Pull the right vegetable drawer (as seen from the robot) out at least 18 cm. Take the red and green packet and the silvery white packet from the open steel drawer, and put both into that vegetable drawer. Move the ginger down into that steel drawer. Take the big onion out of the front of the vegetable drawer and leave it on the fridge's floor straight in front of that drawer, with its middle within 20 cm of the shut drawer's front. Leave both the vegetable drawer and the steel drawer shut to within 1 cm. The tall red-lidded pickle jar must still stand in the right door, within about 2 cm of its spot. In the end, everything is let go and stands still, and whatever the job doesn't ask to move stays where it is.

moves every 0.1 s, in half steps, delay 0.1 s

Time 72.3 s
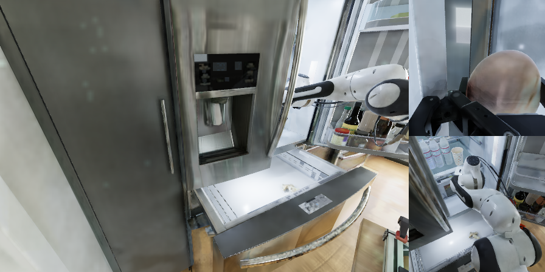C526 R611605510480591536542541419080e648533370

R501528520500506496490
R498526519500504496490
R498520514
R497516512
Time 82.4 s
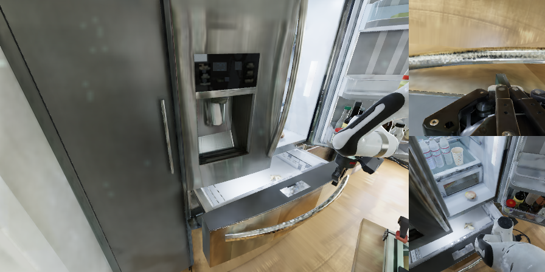C526 R656645411497600503417499444000e650496328

R425502658518508509500
R426502655518508509500
R427502653518508509500
R433502641515508508500
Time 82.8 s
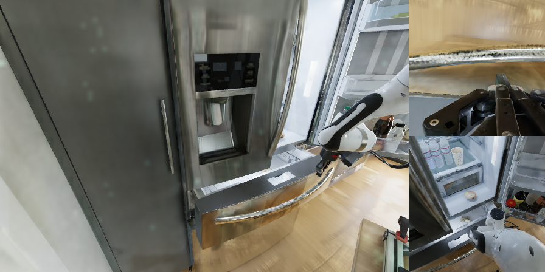C526 R649645426496599509416501446000e649500336

R437502632513508509500
R445502615511508510500
R451502601511506508500
R460502584508506507500
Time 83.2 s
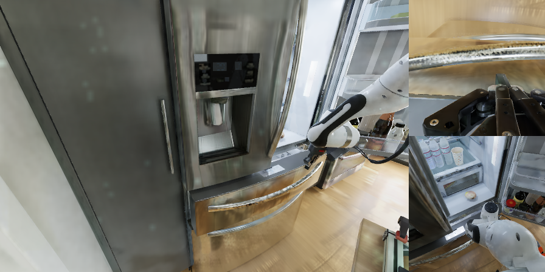C526 R642645441494599515414503449000e647504344

R464502568508504507500
R472502551505502506500
R479502539505502506500
R482502531503502505500
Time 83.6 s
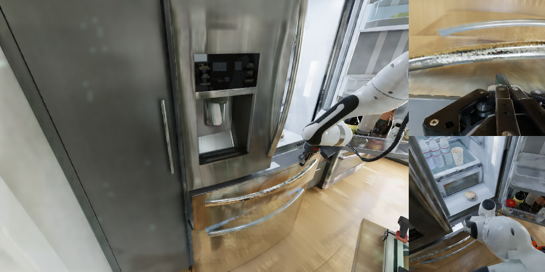C526 R640645447494598518414503450000e647507347

R484502526503502505500
R483502524503502505500
R483502524503502505500
R484502523
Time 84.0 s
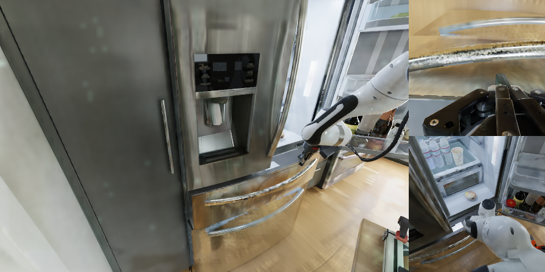C526 R639645448493598518413503450000e647507347

R486502518
R489502514
R491502509
R495502503
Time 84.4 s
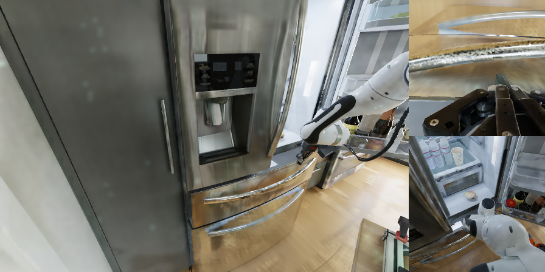C526 R638645450492598519413502451000e647508349

R494502501
R500492491
R506484480497498499500
R513472463496498500540
